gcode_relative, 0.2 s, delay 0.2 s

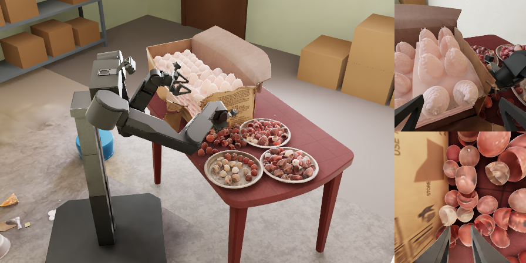R 492 137 63, 0 39 -92, 35 -86 -36, 27. L 360 240 264, 93 1 -37, 0 -100 -1, 99. Camera 172 -1542 1217, 11 82 -56, 99 -13 0

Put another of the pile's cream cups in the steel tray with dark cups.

T1 G91 G1 X0.5 Y0.1 Z0.1 A0.1 B0.0 C0.1 S27.2
